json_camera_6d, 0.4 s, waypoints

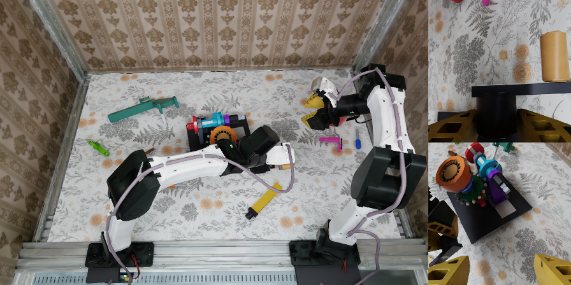R 269 -88 875, -76 8 64, 34 -79 51, 50. L 173 36 935, 54 -2 84, 12 99 -5, 28. Camera 965, -2 -50 -87
{"right": {"position": [0.269, -0.088, 0.875], "rotation": [-0.545, -0.610, -0.574, 0.344, -0.788, 0.511], "gripper": 0.050}, "left": {"position": [0.173, 0.036, 0.935], "rotation": [0.831, -0.127, -0.541, 0.119, 0.992, -0.049], "gripper": 0.028}}

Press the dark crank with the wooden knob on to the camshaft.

{"right": {"position": [0.270, -0.087, 0.875], "rotation": [-0.548, -0.611, -0.571, 0.337, -0.786, 0.518], "gripper": 0.050}, "left": {"position": [0.196, -0.022, 0.904], "rotation": [0.699, 0.164, -0.696, 0.066, 0.955, 0.291], "gripper": 0.000}}
